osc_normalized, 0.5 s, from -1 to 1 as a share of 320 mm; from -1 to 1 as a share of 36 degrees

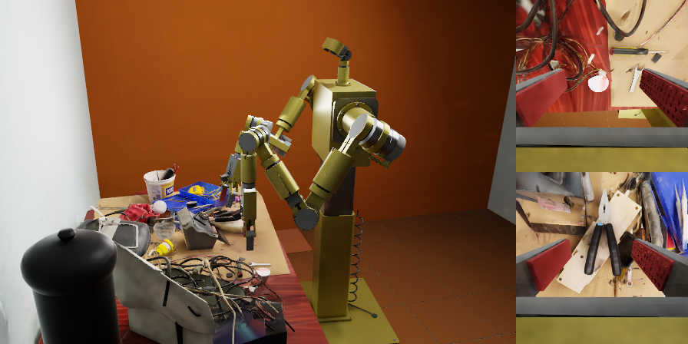R 473 7 104, 31 16 -94, 32 -95 -6, 72. L 413 434 145, 1 0 -100, 2 -100 0, 83. Camera 526 1773 884, -10 -93 -34, -99 11 0

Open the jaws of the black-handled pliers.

[-0.041, -0.018, -0.030, -0.030, 0.074, -0.011, 1.00, 0.000, 0.000, 0.000, 0.000, 0.000, 0.000, -1.00]
